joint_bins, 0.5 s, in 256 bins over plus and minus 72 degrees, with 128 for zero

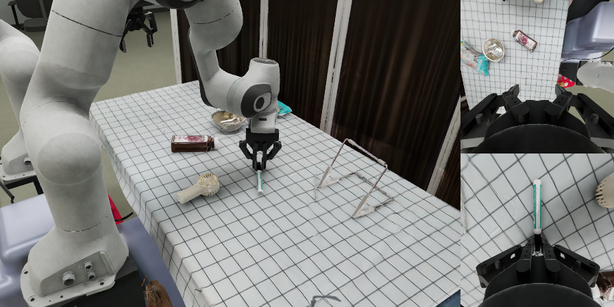R joints -3 27 10 -129 -11 155 97, 530 -168 23, 0 0 -100, -81 59 0, 15. L joints -1 -41 0 -153 -1 113 43, 336 241 320, 3 -3 -100, -100 -3 -2, 82. Camera -57 -878 653, 47 70 -54, 83 -56 0

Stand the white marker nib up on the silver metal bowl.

118 111 138 119 153 125 122 0 126 133 120 125 111 135 100 119
